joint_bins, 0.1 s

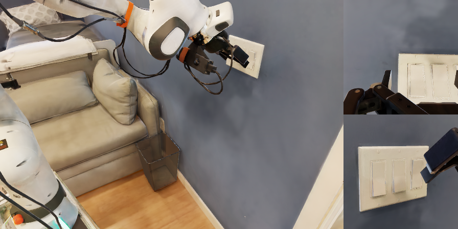R joints -7 -6 -12 -130 6 174 -7, 633 -233 404, 72 -23 -65, 30 95 0, 89. Camera -3 -564 655, 59 60 -55, 69 -72 -4

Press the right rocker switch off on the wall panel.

128 128 128 128 129 128 127 254
